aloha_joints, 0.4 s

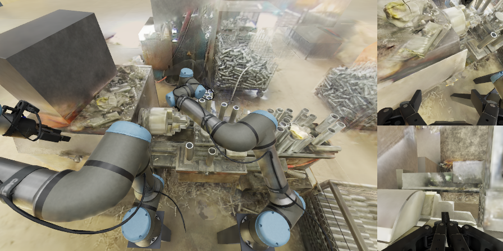R joints -52 -135 -51 -78 100 38, 700 151 1100, 0 18 -98, 0 -98 -18, 0. L joints -9 -88 -81 -120 67 112, 297 618 1327, 35 -38 -85, -50 -85 17, 88. Camera -62 65 1857, 64 1 -77, 3 -100 1
[-0.158, -1.539, -1.414, -2.096, 1.168, 1.959, 1.00, -0.908, -2.357, -0.885, -1.370, 1.737, 0.667, 0.00]

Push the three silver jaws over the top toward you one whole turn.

[-0.158, -1.539, -1.414, -2.096, 1.168, 1.959, 1.00, -0.900, -2.329, -0.919, -1.362, 1.736, 0.675, 0.00]
